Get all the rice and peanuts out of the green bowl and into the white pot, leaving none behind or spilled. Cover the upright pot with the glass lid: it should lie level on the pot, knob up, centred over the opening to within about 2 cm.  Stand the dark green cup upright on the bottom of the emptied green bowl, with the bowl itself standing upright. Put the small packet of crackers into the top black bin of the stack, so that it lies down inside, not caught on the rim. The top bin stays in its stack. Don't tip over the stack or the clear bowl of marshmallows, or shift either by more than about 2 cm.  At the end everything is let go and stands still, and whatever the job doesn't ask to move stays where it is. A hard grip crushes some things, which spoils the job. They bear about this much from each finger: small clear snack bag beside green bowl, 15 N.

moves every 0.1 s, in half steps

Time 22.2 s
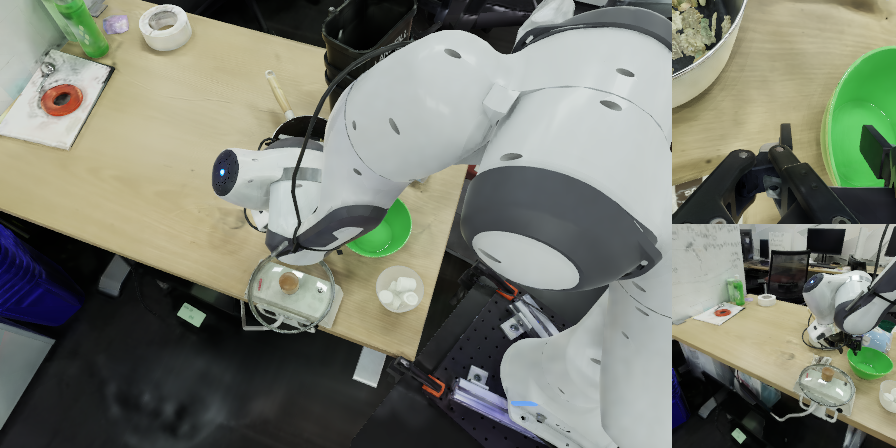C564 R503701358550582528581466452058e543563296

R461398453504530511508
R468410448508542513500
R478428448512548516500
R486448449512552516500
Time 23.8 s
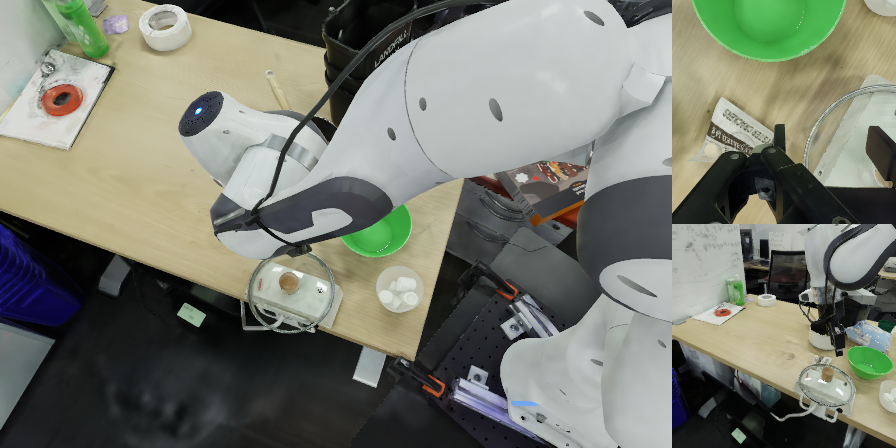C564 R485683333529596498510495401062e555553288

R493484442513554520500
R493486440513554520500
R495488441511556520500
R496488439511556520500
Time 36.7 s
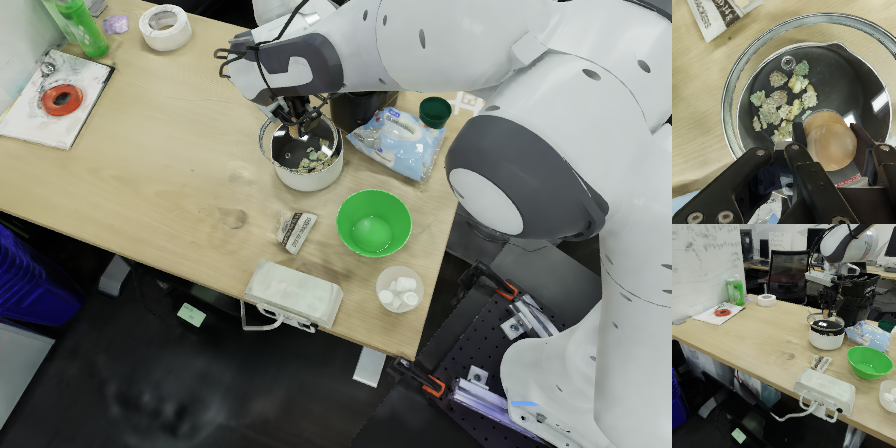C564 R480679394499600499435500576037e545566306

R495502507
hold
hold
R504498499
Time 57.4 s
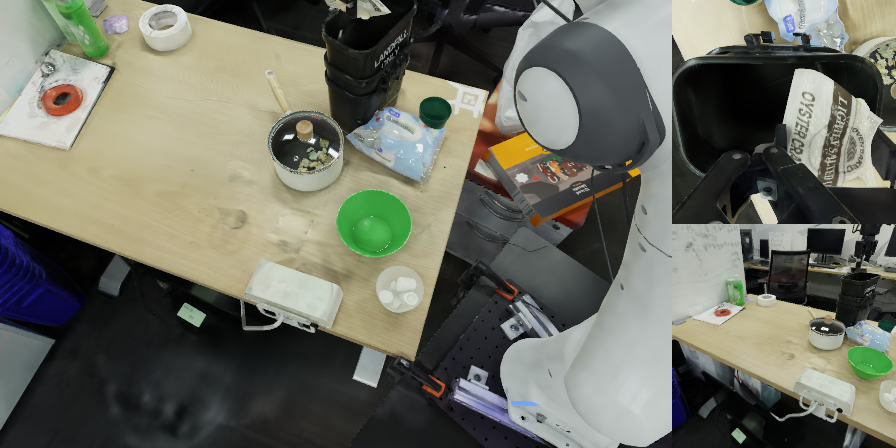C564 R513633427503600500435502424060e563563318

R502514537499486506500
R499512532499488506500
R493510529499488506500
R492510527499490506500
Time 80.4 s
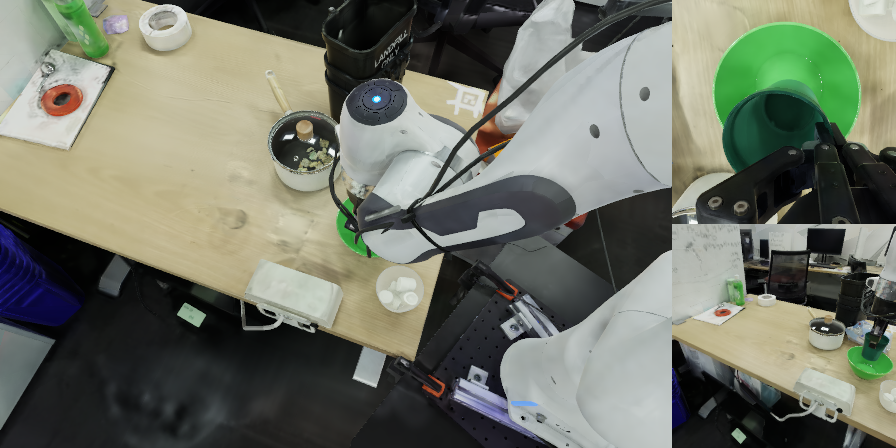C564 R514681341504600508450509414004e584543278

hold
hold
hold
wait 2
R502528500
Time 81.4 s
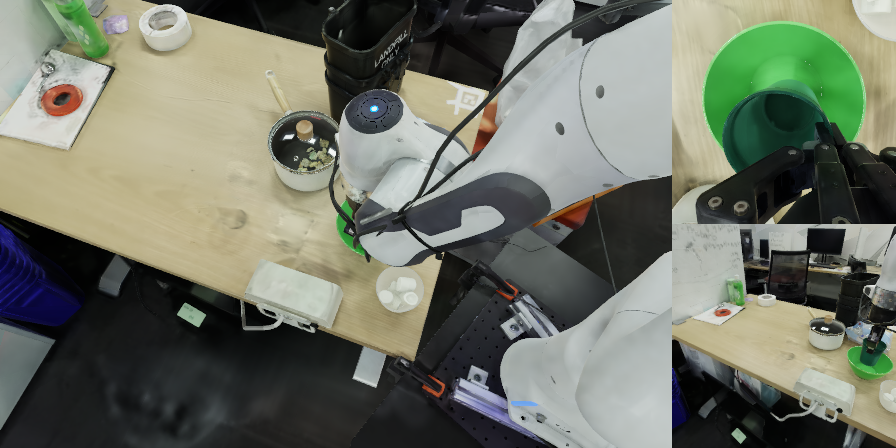C564 R514687341504600506450508414004e579544282

R504552503
R504540503
R504534503
R504528503
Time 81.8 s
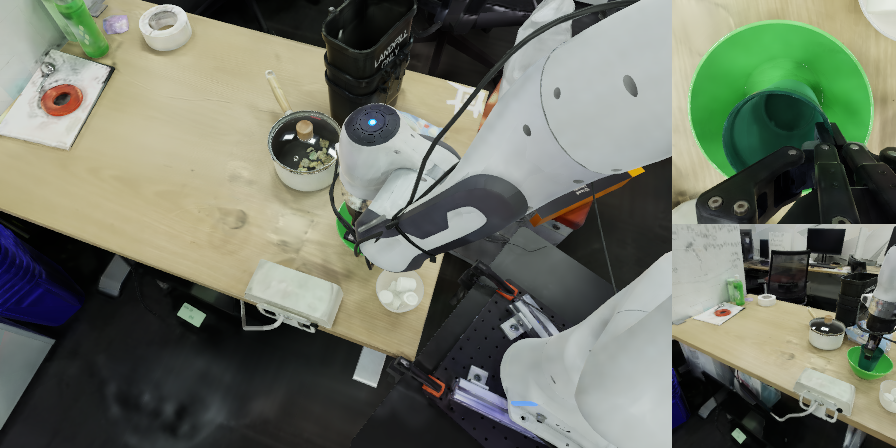C564 R514694341504600506450507414004e575545286

R504524503
R504522503
R504522503
R503522505
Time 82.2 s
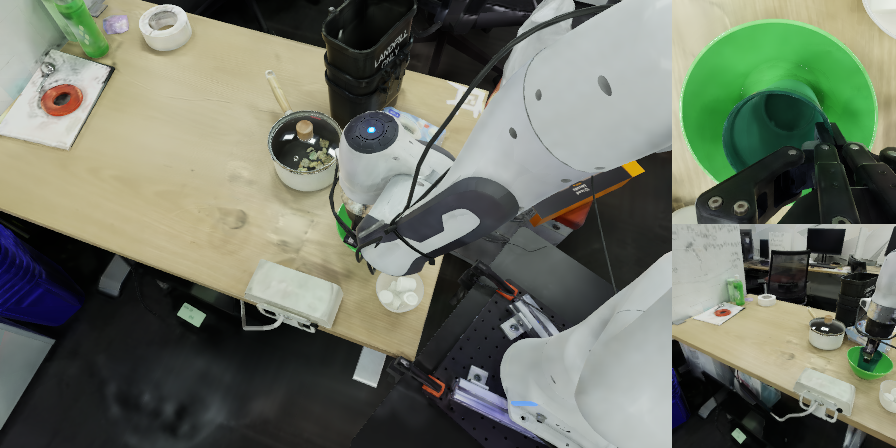C564 R514697341504600506450507414004e572546288

R503518505
R503512505
R503506505
R503502507
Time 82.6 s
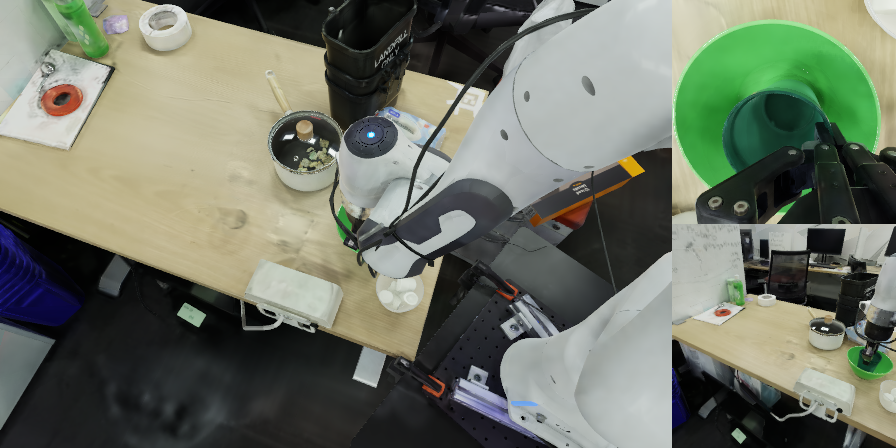C564 R514699341505600506450507414004e571547290

R503500507
R503500505
R504502503
hold
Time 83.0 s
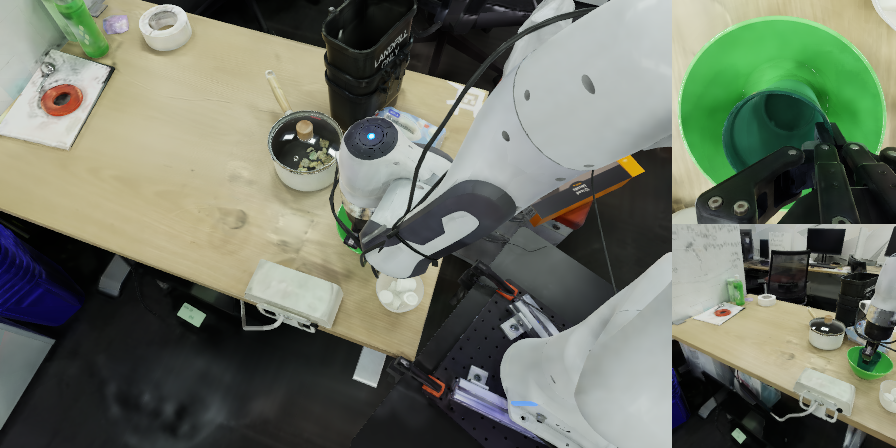C564 R514699342505600508450509414004e571547290

hold
R503500496
R501500496
R501500496
R501500496
R501500496
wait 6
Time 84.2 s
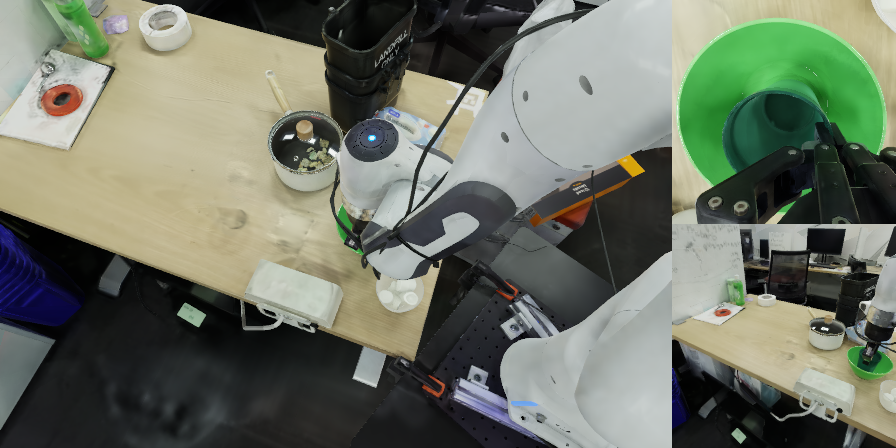C564 R515699342505600508450509414004e571547290

R500498500500500500534
R500496500500500500534
R500498500500500500533
R500498500500500500522
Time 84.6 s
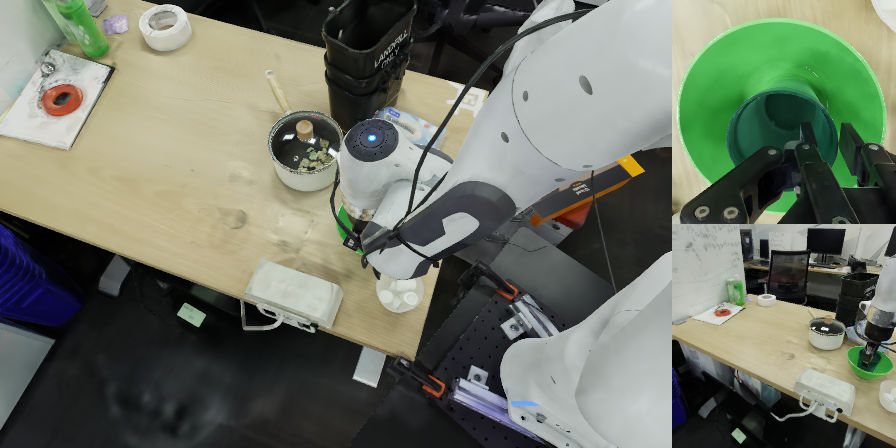C564 R515699342505600508450509414030e571547290

R500470498500500500513
R499442496
R499406494
R500378490
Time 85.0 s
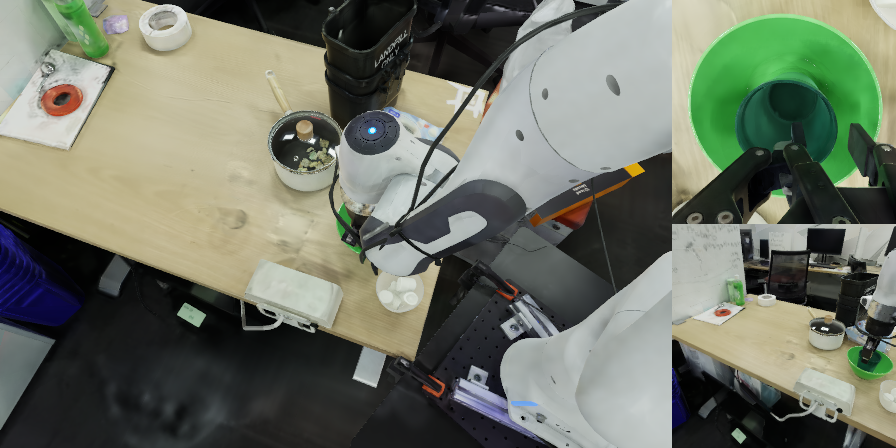C564 R514693342504600509449510414038e575546286

R502360488
R502352486
R502366486496496499500
R503382484494496499500
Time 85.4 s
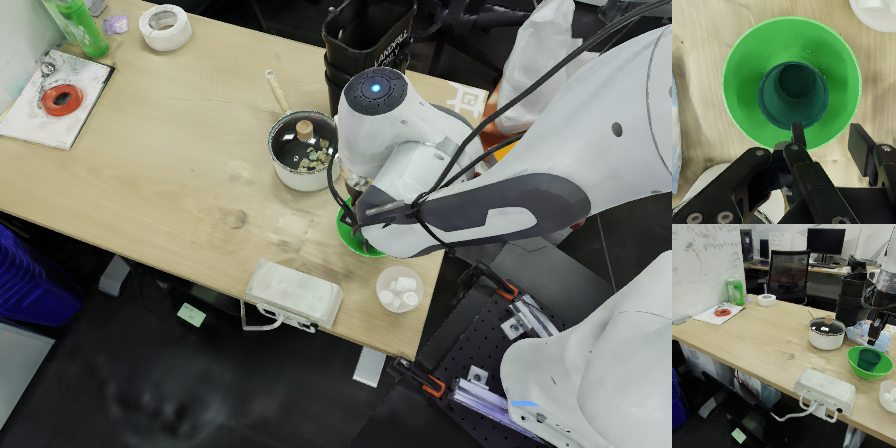C564 R514674342504599510448511415038e587543275

R502422486494496497500
R502458488494496497500
R502484488492494497500
R500496490492494497500
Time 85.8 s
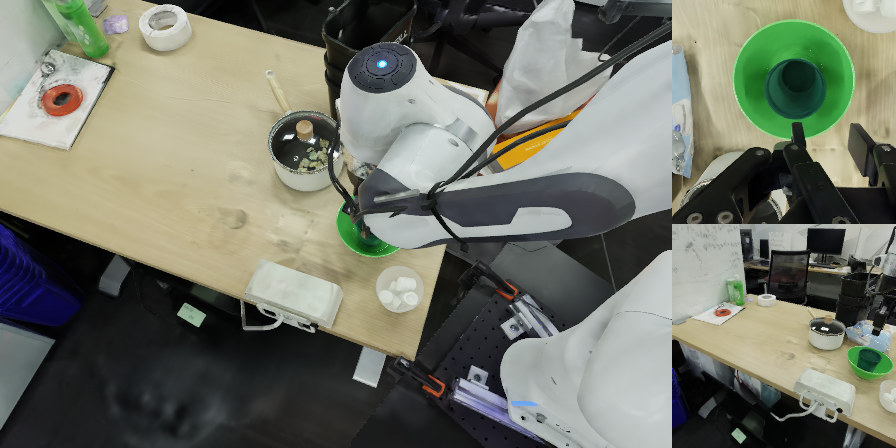C564 R514667342504599510448511415038e592542270

R500498490492494497500
R498498489492496497500
R497496493494496499500
R496496497
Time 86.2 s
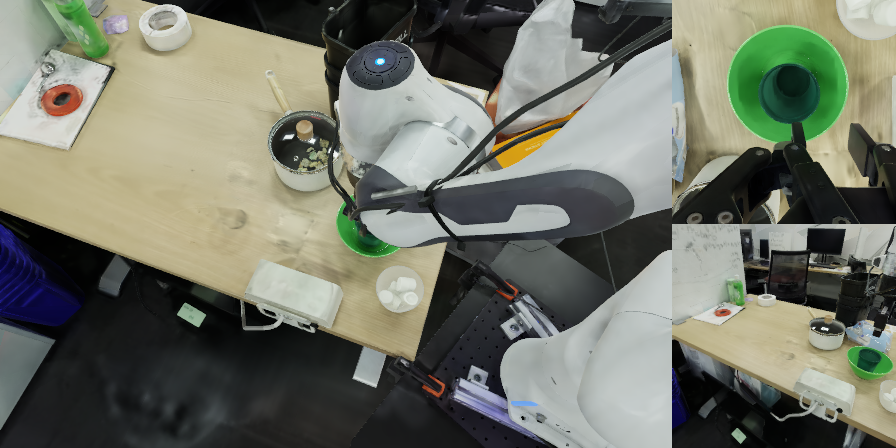C564 R514667340504600508450509414038e592542270

R498498502
hold
R501502504
R501502504
R501502504
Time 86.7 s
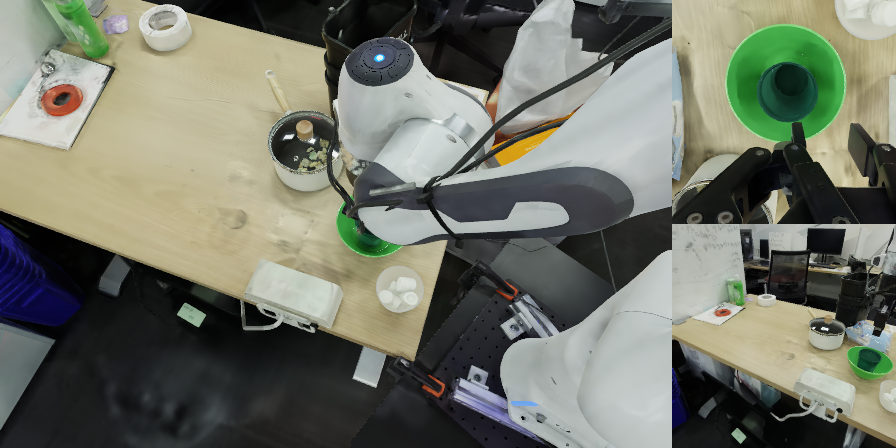C564 R514666340504600507451508413038e592542270

hold
hold
hold
hold
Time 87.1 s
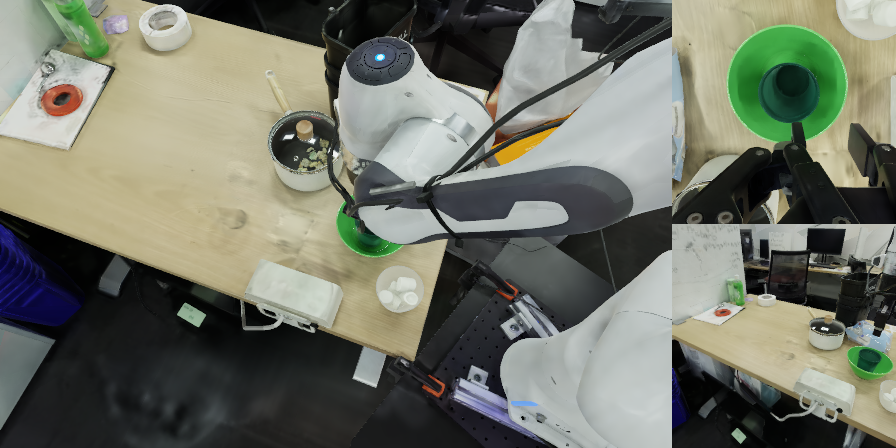C564 R514666341505600507450508414038e592542270

hold
hold
hold
hold
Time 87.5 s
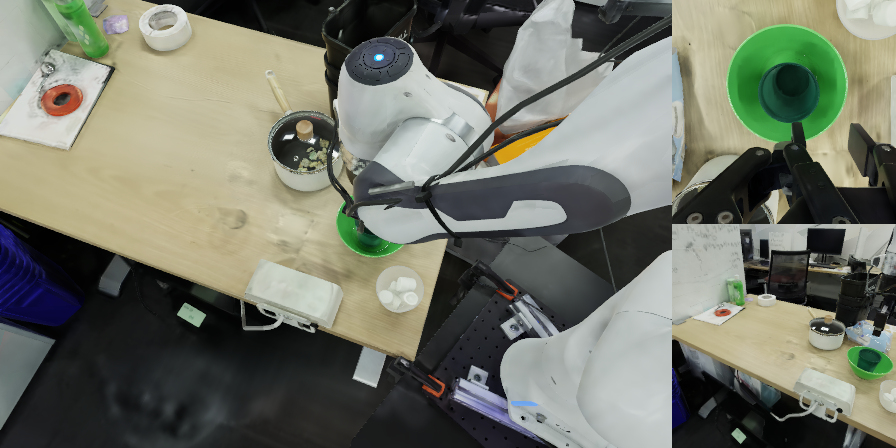C564 R514666341505600507450508414038e592542270

hold
hold
hold
hold
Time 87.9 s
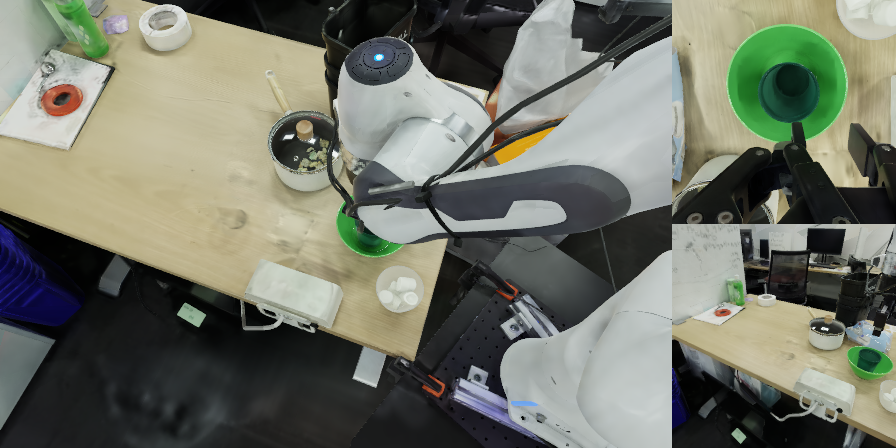C564 R514666341505600507450508414038e592542270

hold
hold
hold
hold
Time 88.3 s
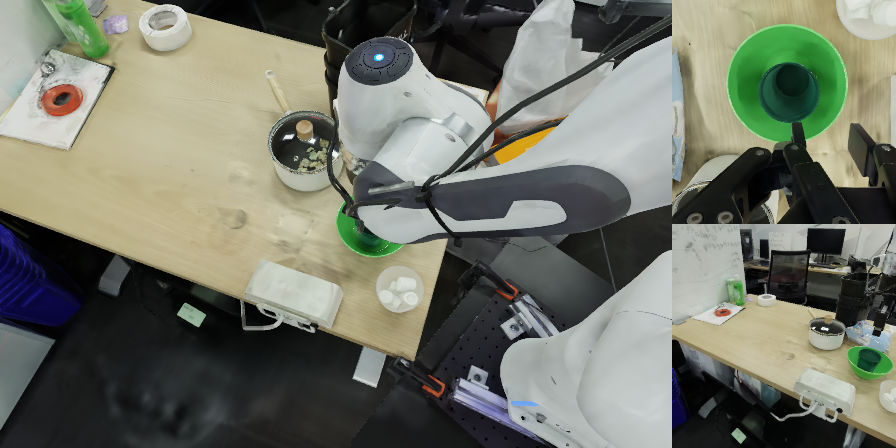C564 R514666341505600507450508414038e592542270

done
